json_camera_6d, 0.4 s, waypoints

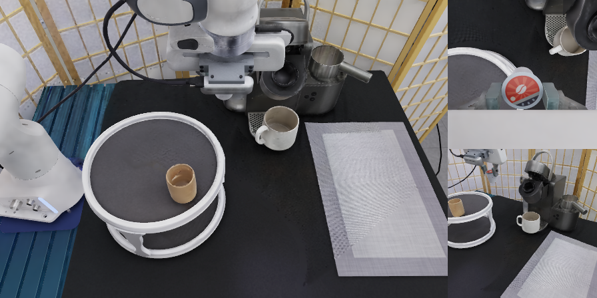R 1 -133 639, -2 38 92, 100 0 3, 49. Camera 785, 0 -58 -81
{"arm": {"position": [0.001, -0.133, 0.639], "rotation": [-0.014, -0.923, 0.384, 1.000, -0.004, 0.027], "gripper": 0.049}}

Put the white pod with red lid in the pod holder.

{"arm": {"position": [0.140, -0.149, 0.665], "rotation": [-0.017, -0.977, 0.213, 1.000, -0.013, 0.018], "gripper": 0.048}}
